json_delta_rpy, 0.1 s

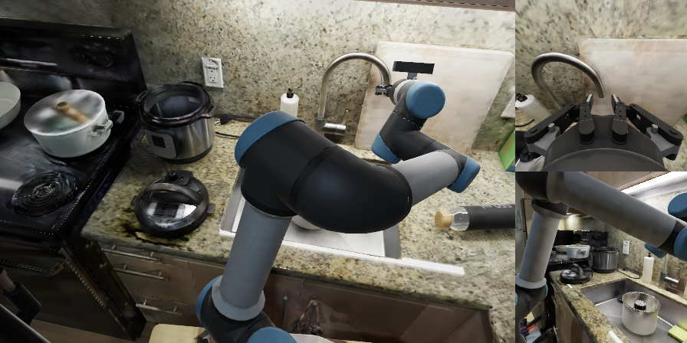R 738 -230 287, 88 4 -47, 5 -100 0, 39. Camera -195 -13 849, 68 14 -72, 20 -98 -1

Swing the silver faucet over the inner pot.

{"arm": {"position": {"x": 10.4, "y": 1.0, "z": -5.7}}}
